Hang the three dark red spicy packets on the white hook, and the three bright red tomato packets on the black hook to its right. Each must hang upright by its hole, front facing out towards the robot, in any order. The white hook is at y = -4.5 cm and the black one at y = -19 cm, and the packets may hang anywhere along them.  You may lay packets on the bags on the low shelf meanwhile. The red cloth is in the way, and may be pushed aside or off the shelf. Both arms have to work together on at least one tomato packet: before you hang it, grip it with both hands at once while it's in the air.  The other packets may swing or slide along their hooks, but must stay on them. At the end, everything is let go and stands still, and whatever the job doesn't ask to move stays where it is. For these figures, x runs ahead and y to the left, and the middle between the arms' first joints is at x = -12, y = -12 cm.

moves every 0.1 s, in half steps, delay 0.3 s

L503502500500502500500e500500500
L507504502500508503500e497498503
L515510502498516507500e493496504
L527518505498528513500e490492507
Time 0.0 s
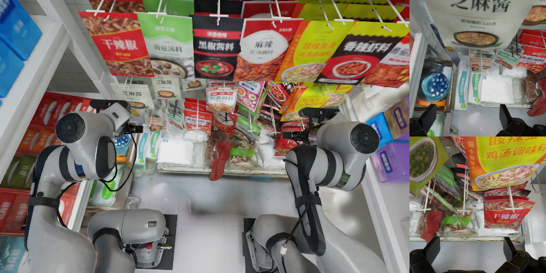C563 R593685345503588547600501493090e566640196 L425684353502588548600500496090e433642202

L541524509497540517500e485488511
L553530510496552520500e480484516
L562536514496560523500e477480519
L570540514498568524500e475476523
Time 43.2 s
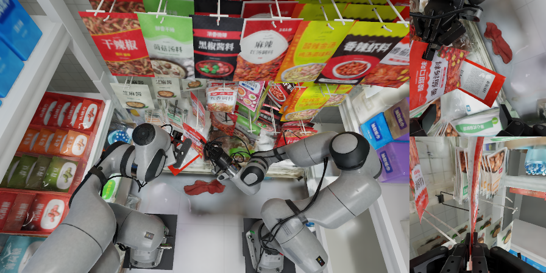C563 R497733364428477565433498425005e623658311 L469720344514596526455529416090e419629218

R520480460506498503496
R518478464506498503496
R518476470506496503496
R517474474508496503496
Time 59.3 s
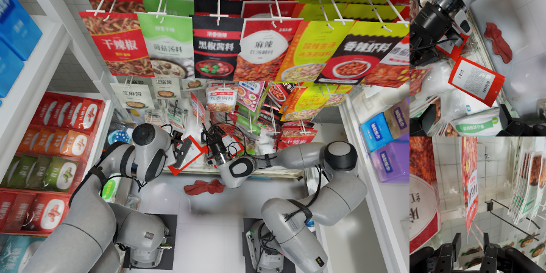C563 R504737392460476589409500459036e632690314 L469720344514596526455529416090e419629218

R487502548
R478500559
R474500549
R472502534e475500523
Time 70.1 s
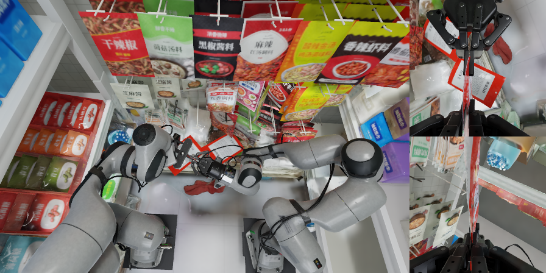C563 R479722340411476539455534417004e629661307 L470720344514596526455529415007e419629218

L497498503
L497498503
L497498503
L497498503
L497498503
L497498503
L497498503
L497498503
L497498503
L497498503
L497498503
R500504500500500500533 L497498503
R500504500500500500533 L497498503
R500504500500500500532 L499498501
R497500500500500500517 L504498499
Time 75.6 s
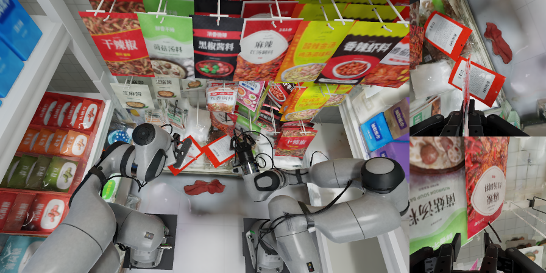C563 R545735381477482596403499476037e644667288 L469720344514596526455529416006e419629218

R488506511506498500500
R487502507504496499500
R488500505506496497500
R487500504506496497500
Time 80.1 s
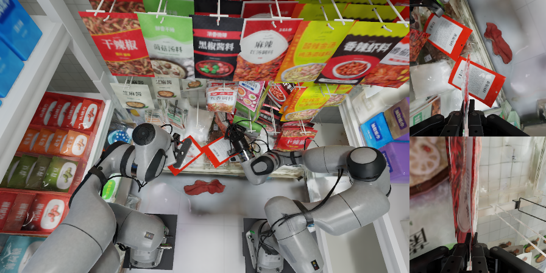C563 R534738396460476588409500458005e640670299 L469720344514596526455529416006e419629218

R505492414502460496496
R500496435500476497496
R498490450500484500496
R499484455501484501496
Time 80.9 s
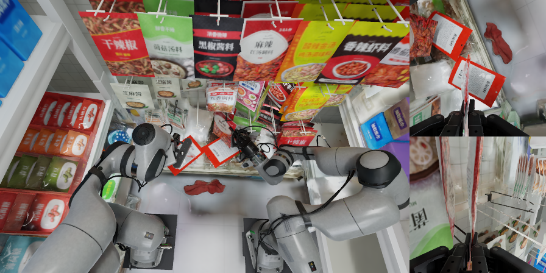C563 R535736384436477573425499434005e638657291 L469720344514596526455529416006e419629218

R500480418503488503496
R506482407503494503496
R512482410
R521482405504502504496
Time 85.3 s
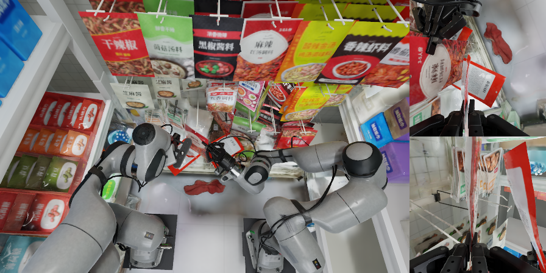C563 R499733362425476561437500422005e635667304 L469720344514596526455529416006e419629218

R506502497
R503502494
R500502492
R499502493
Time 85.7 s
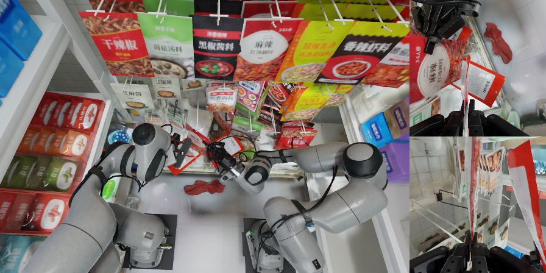C563 R500733363425475562436499423005e636668304 L469720344514596526455529416006e419629218

R499500493
R499500493
R500500494
R500500497
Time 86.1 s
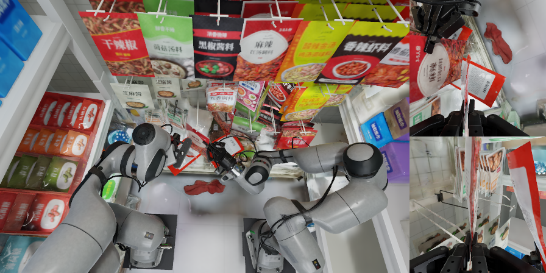C563 R501733363426476562436499423005e636668303 L469720344514596526455529416006e419629218

hold
hold
hold
hold
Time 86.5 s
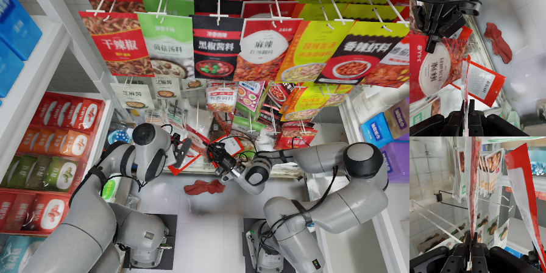C563 R501734362425476562436500423005e635667303 L469720344514596526455529416006e419629218

R497496500
R497496500
R497496500
hold
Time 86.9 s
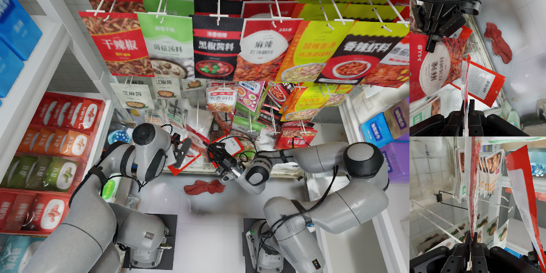C563 R501734362425477562437500423005e635667303 L469720344514596526455529416006e419629218

hold
hold
R502496517513496505496
R504492534522492509496
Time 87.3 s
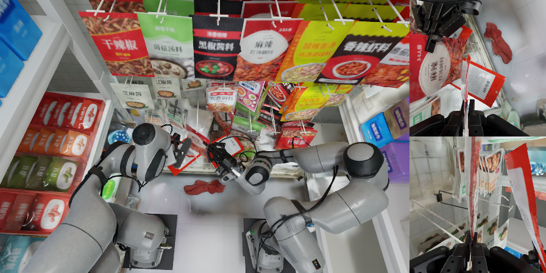C563 R501733362425476562437499423005e635667303 L469720344514596526455529416006e419629218

R504496534519492509496
R502508528513496505496
R497512517506498503496
R494510505
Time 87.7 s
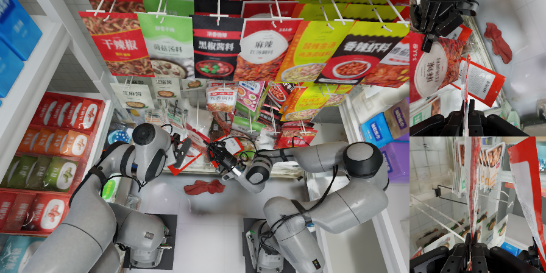C563 R502731363425471559438502422005e635667304 L469720344514596526455529416006e419629218

R498514510
R501520518
R503524527
R502524531
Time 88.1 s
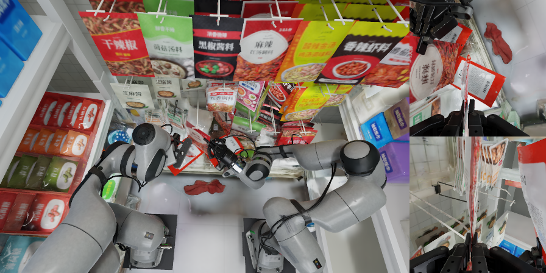C563 R502731366424469557439504421005e634667305 L469720344514596526455529416006e419629218

R500522530
R499522528
R500522527
R502520523
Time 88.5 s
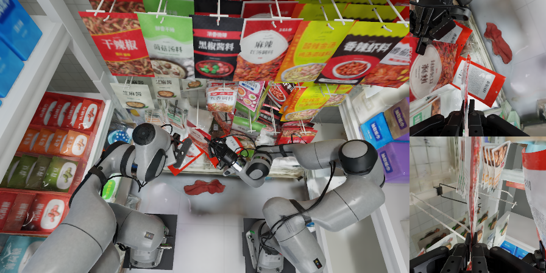C563 R502733368424469556440505420005e634668306 L469720344514596526455529416006e419629218

R501516516
R501514516
R499516517
R498516521
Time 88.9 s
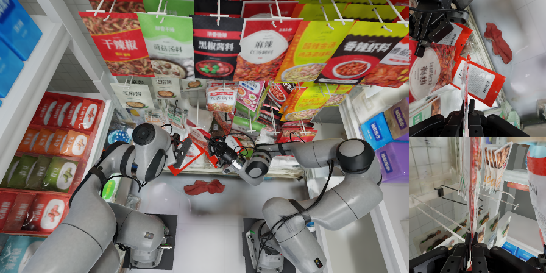C563 R502734371424468556440505420005e633670308 L469720344514596526455529416006e419629218

R496518523
R496518520
R497516514
R497516508
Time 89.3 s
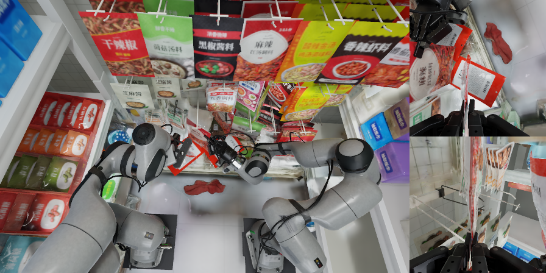C563 R502734372424468556439505421005e633670308 L469720344514596526455529416006e419629218

R497516506
R497516506
R498516507
R497514506
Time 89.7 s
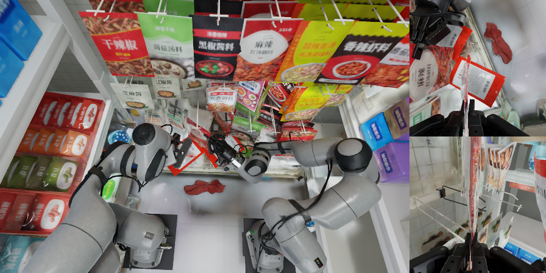C563 R502735373424468556439504421005e632671309 L469720344514596526455529415006e419629218

R496510504
R497506503
R497504500
R499504499
R500504497
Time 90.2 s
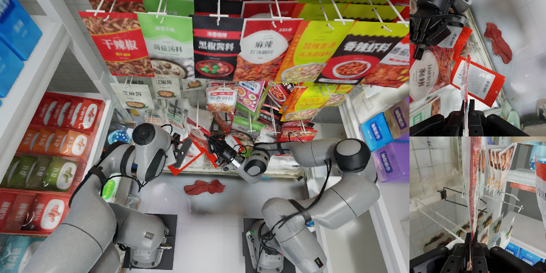C563 R502736374425467557439503421005e633674309 L469720344514596526455529415006e419629218

R500504497
R500504497
R500504497
R500502497
R500502497
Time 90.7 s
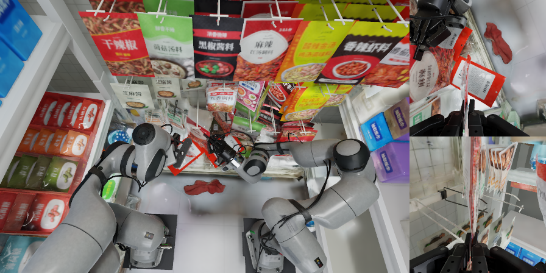C563 R502736375425466557439503421005e633675310 L469720344514596526455529415006e419629218

R500502497
R500502497
R499502520500506497496
R500502544500510497496
R500502568499518499496
R497504588497524500496
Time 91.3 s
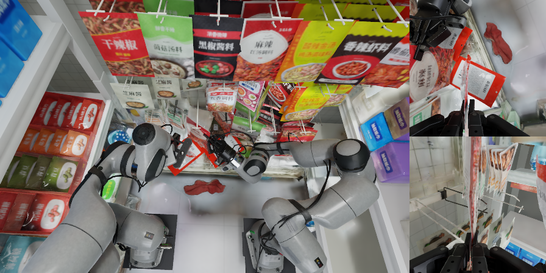C563 R502736375425467557439504421005e633675310 L469720344514596526455529415006e419629218

R495504597497528503496
R492504603497530506496
R493504604498532507496
R496504607497534508496
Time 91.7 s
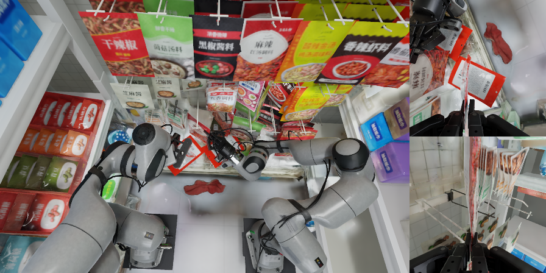C563 R502736381427469561434507425005e632675311 L469720344514596526455529415006e419629218

R500504582497526508496
R501502557498520510496
R503502535500514508496
R505500526498512507496
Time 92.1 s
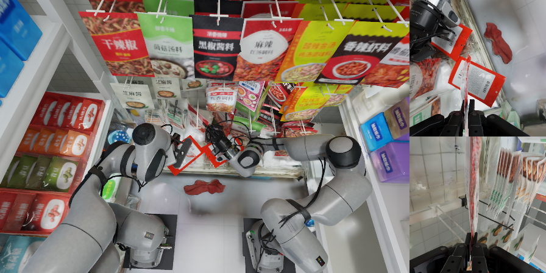C563 R501737393434470569426508433005e629679315 L469720344514596526455529415006e419629218

R505500523498510507496
R505500523497510506496
R505500520497508506524
R504502513498506504524
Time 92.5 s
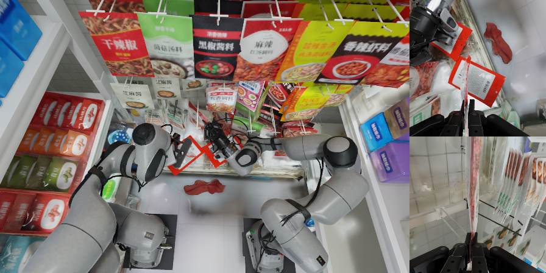C563 R500737396437469571424507435005e628682316 L469720344514596526455529415006e419629218

R504502507500504503524
R504500502500502503509
R521498475
R537498452
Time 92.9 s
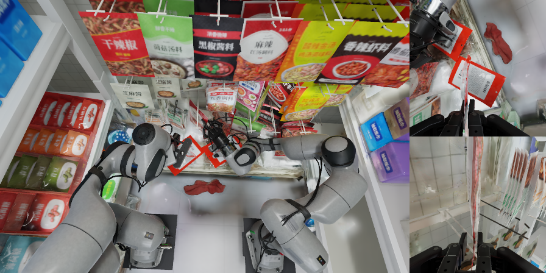C563 R500738399440468573422505438024e628683317 L469720344514596526455529415006e419629218

R559498431
R578494417
R572488422
R581486425
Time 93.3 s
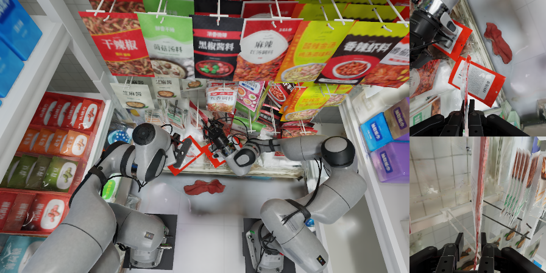C563 R502738398441468574421503439029e629684316 L469720344514596526455529415006e419629218

R582482427502496496500
R583482425500496494500
R589482423497496494500
R592482420494496497500
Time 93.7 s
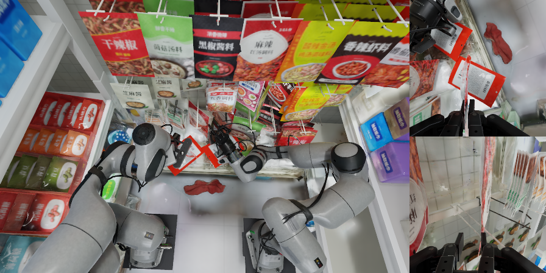C563 R512739391444468576419502441029e636684309 L469720344514596526455529415006e419629218

R595482420492496497500
R596482419492498497512
R598484420492500497512
R595486420493500498511
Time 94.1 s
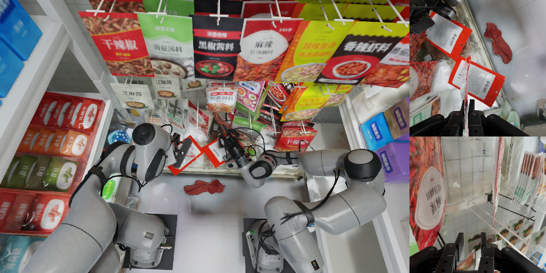C563 R524738385446470579417502444029e642678299 L469720344514596526455529415006e419629218

R566488433494496500500
R567488437494498500500
R570488440496498498500
R580488439496500498500
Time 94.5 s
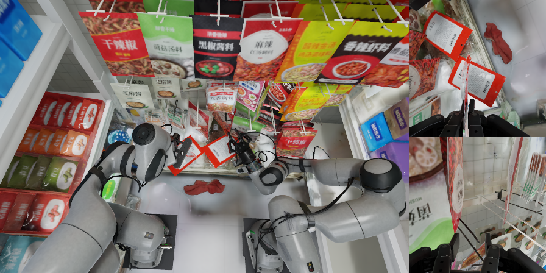C563 R538737379450473582414501448041e646669287 L469720344514596526455529415006e419629218

R592490437496502498500
R599490436496504498500
R592492437496504501500
R566492444
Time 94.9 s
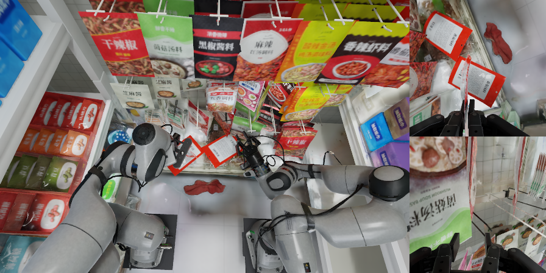C563 R549737375453474585412501452041e646663278 L469720344514596526455529415006e419629218

R553492448496498501500
R540492455497498500500
R537492458
R533492459497496500500
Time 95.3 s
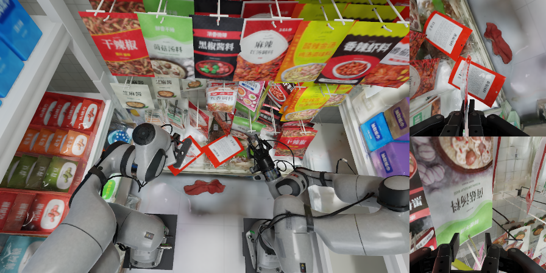C563 R563737371459475588409500458041e646657268 L469720344514596526455529415006e419629218

R528492460
R523494460496496501500
R518494461496496501500e478460471
R516494461496494501500
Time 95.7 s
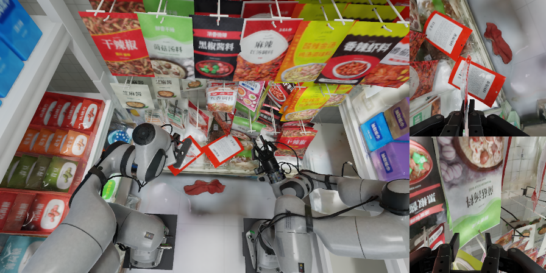C563 R569736369461475589408501460041e645654265 L469720344514596526455529415006e419629218

R516492461497494503500
R514494462496494501500
R510496464496494501500
R504494466497492500500
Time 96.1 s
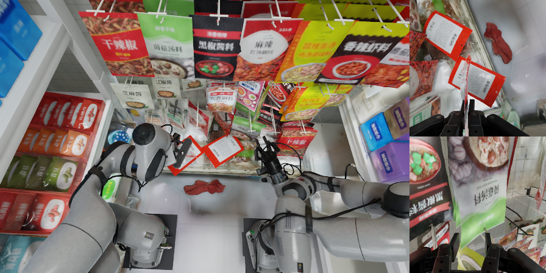C563 R572736368463475589408501462041e644653262 L469720344514596526455529415006e419629218

R498494466497492500500
R496494469496492501500
R496494469496492501500
R496494469496492501500
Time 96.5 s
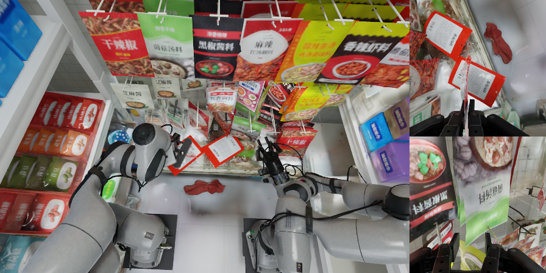C563 R574736368464475590407501463041e644652261 L469720344514596526455529415006e419629218

R498496472497494500500
R504498480
R505500487
R503502497
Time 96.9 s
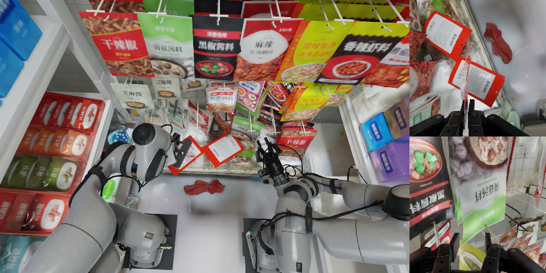C563 R573736366462475589408500461041e643651260 L469720344514596526455529415006e419629218

hold
R498500504
R497500506
R497500506
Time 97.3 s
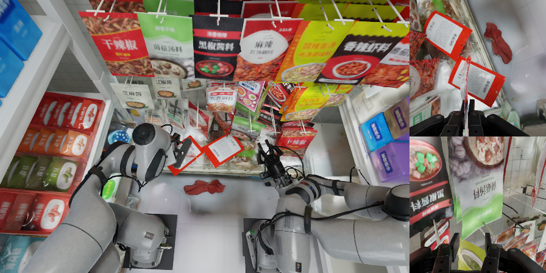C563 R574735363461476589409500460040e641647259 L469720344514596526455529415006e419629218

R497500506
R497500506
R497502506
R497502506
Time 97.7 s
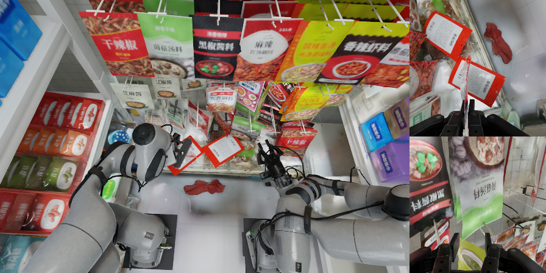C563 R574735363461476589409500460040e641647259 L469720344514596526455529415006e419629218

R497502506
R498502504
R498502504
R501502504
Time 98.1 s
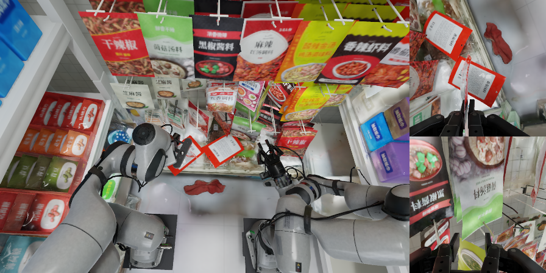C563 R574735363461476589409500459040e641647259 L469720344514596526455529415006e419629218

R501502504
R501502501
hold
hold
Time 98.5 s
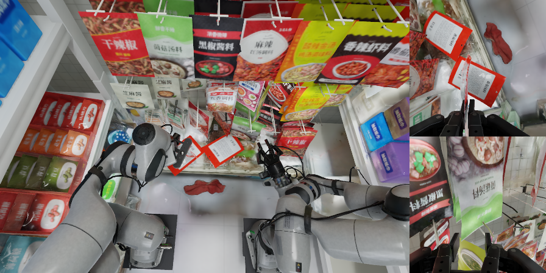C563 R574735363461475589409499459040e641648259 L469720344514596526455529415006e419629218

hold
hold
R501504518499502499500
R504504537499506499500
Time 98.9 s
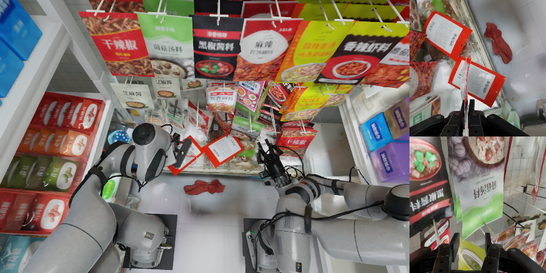C563 R574735364461475589409500459040e642648260 L469720344514596526455529415006e419629218

R506504557499508501500
R506502571499510501500
R493502578499508501500
R484502580499506501500
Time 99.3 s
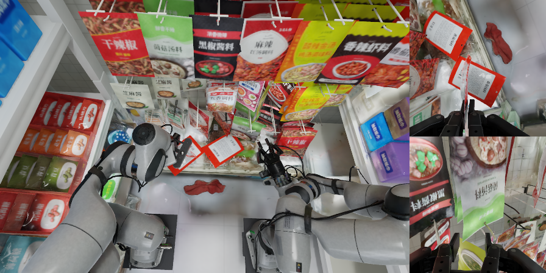C563 R575735365462475589408501460040e642649261 L469720344514596526455529415006e419629218

R479502580
R476502580
R485500560
R493500539
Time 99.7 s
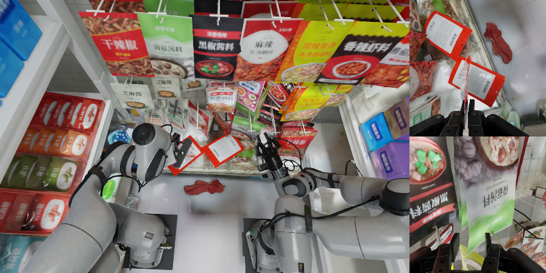C563 R574736375464475590407501463040e644653266 L469720344514596526455529415006e419629218

R494500511496498501500
R492500491496494501500
R484498477496490501500
R477496467496484501500
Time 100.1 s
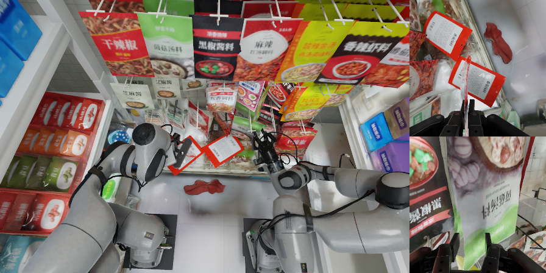C563 R570736382463474589407501462040e645656272 L469720344514596526455529415006e419629218

R475494458497482503500
R476494454496480501500
R486494464494470503500
R495494474493458501500
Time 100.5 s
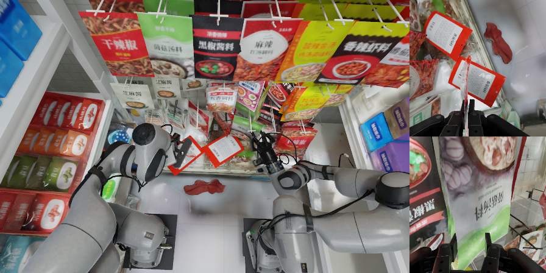C563 R567736380459475588409502458040e645657272 L469720344514596526455529415006e419629218

R505494485494466500500
R514496495493478498500
R511498498494490497461
R503498494493492498461
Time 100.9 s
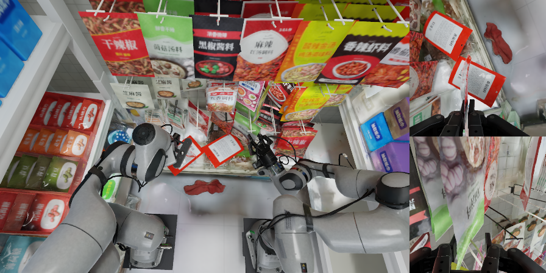C563 R563736376448473581416500446040e645656271 L469720344514596526455529415006e419629218

R499498493493494498463
R499498493493494498481
R500498494494494497492
R500498494496496498493
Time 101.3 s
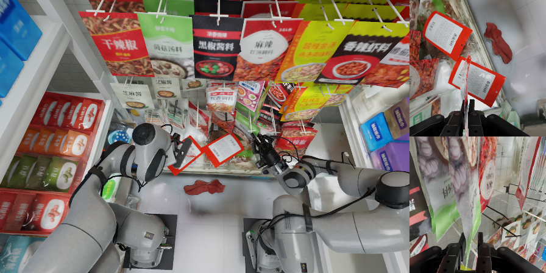C563 R564736376444473578419501442014e643654271 L469720344514596526455529415006e419629218

R499498496497498497494
R497498494
R496500496
R497500497
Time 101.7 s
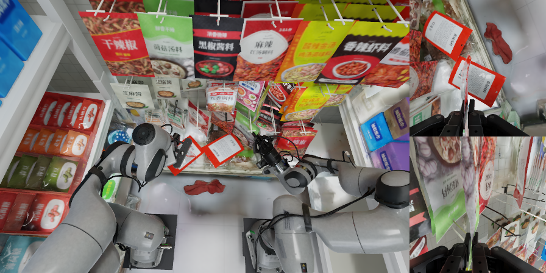C563 R565736376442475577420500440007e642651272 L469720344514596526455529415006e419629218

hold
hold
hold
R492500488500516503494
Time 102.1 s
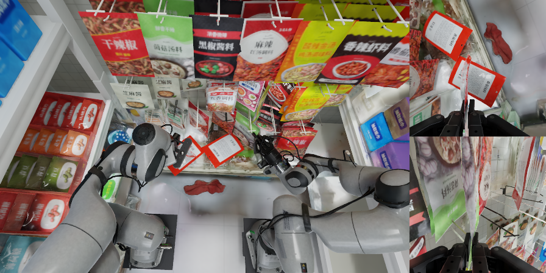C563 R565735375441476577421501439007e641650272 L469720344514596526455529415006e419629218

R488498478500532503494
R484498474501544501494
R483498470503550500494
R488500478503538500494
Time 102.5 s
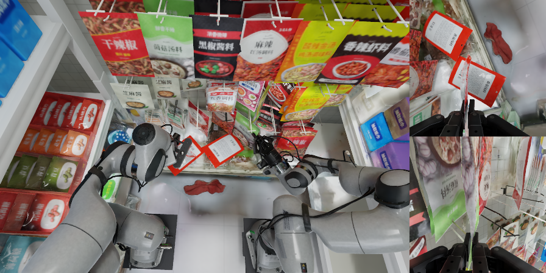C563 R564735375443477579419500441007e641650271 L469720344514596526455529415006e419629218

R493500487504524502494
R499500499504514502494
R501500504503508500494
R501500507504506499534
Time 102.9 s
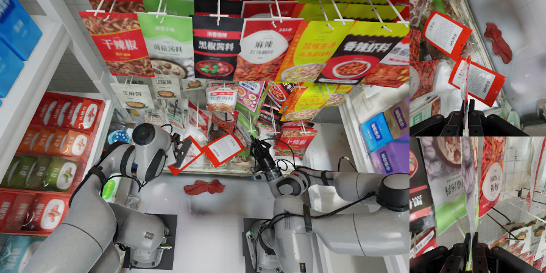C563 R562735371459477589409499458007e643652269 L469720344514596526455529415006e419629218

R501498507504506499534
R501498507503504500533
R505500509501504501519
R510500510501504501506
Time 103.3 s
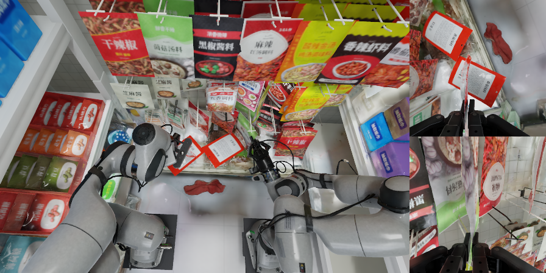C563 R561735370462477590408500461015e645654268 L469720344514596526455529415006e419629218

R512502510
R514502509
R512502508
R508502503
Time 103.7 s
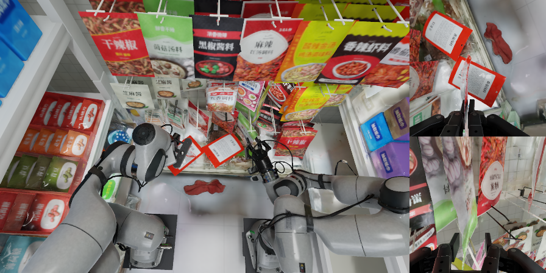C563 R560735370463476590408500462041e645656268 L469720344514596526455529415006e419629218

hold
hold
hold
hold
